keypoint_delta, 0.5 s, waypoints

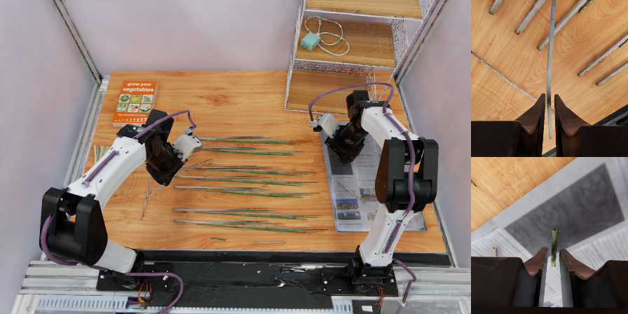R 332 918 528, -15 98 12, 57 -1 82, 12. L -215 864 427, 18 97 15, 64 0 -77, 5. Camera 960, -2 86 50, 100 2 0

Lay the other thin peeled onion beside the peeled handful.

R499513497494500480512502504 L462510500479499534473498511
